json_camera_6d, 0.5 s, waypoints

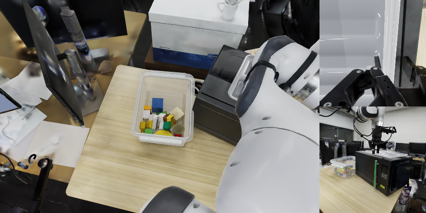R 371 23 689, 0 48 88, -50 76 -42, 39. Camera 889, 0 -48 -88
{"arm": {"position": [0.371, 0.023, 0.689], "rotation": [0.864, 0.444, -0.237, -0.503, 0.757, -0.416], "gripper": 0.039}}

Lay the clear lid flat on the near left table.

{"arm": {"position": [0.371, 0.023, 0.689], "rotation": [0.865, 0.442, -0.236, -0.501, 0.757, -0.420], "gripper": 0.000}}
